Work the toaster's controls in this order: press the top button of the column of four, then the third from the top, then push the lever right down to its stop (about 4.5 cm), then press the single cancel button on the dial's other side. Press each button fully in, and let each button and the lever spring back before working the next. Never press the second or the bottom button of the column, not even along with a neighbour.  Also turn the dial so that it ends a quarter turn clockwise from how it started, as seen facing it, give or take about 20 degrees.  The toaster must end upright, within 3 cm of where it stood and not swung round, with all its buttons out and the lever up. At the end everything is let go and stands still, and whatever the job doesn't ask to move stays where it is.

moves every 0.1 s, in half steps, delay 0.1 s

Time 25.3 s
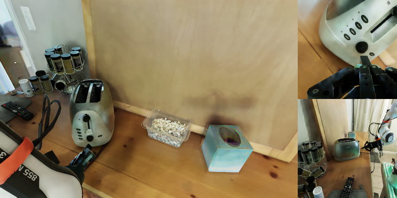C536 R455623343507525597573433512000e394502290

R499500504
R496500503
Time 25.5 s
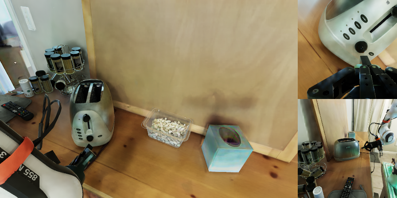C536 R455623343507525597573433512000e394502290

R497500505
R496500503
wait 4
R496500511498500502540
R493500521498500502540
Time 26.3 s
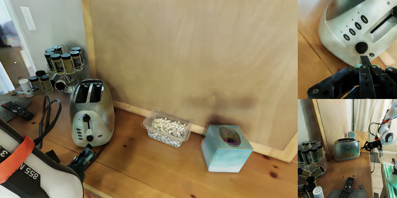C536 R455623343507525597573433512001e394502290

R492500527498500500540
R494500529498502500531
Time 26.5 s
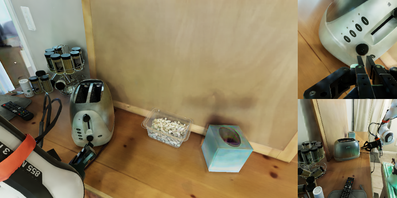C536 R455623345505525597574433513015e394502291

R496502525498504498523
R498502516498504498514
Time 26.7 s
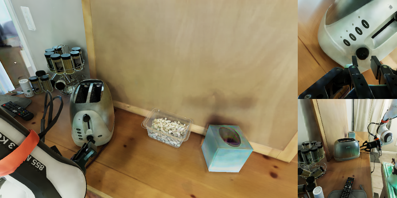C536 R454622347504524597573434513032e394502291

R498502514498504498505
R498502512498506498500
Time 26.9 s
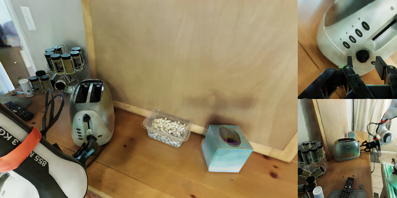C536 R454622349504524597574434513042e394502292

R496504515498506498500
R496504513496506499500
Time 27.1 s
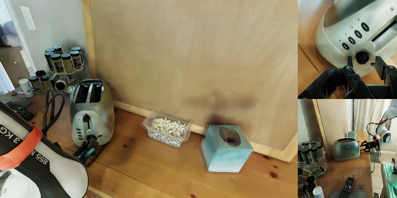C536 R454622350504524597574434513042e394502292

R495504509496504499500
R496502503496504499500
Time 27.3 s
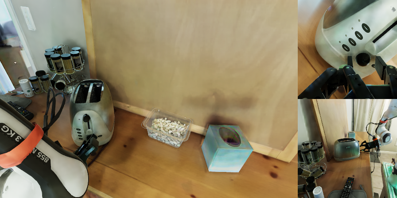C536 R454623351504524597574434513042e394502293

R498500500498504498500
R500500498498506498500
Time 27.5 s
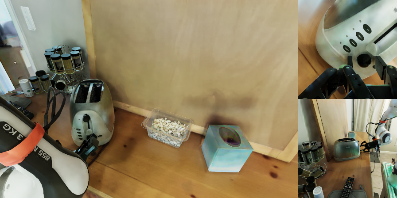C536 R453623351504524597574434513042e394502293

R500500498498506498500
hold
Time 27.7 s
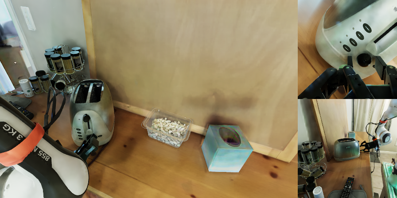C536 R454623351505525597574434513042e394502293

R498496500
R498496500
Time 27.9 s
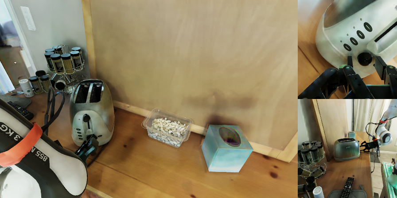C536 R454623351506525597574434513042e393501292

hold
hold
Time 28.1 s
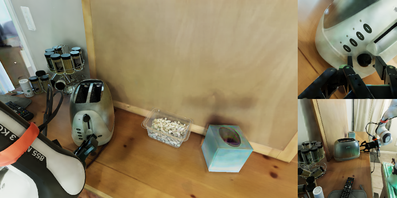C536 R453623351507525597574434512042e392501291

hold
hold
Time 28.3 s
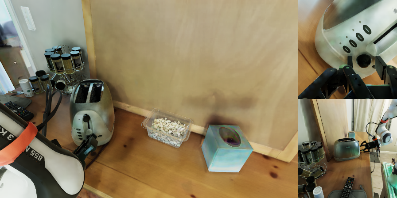C536 R453622351507525597574434512042e391501291

R502502500500498498460
R502502500500498498460
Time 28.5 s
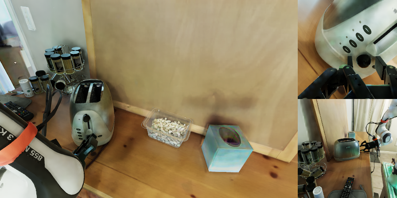C536 R453622351507525597574434512040e391501291

R502502500500498498461
R502502500500500500470
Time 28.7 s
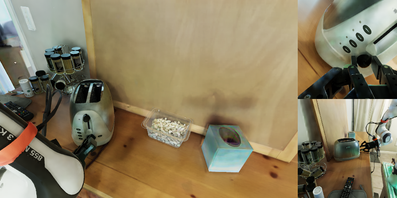C536 R453622351507525597574433512026e391501291

R502502500500500500477
R502502500500500500477
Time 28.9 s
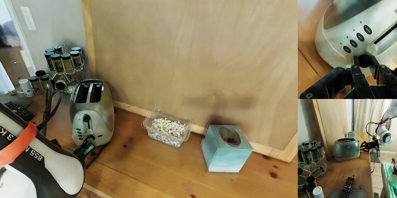C536 R453622351507525597574433512023e391501291

R502502500500500500477
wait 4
R502502500496498517490
R502502498494498531490
R502502498491498548490
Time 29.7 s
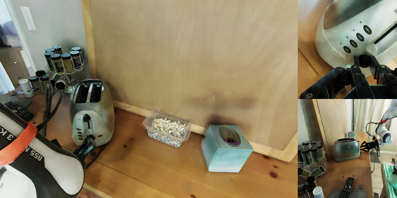C536 R453622351507525597575435512023e391501291

R500502498488498556490
R500502498486496559490
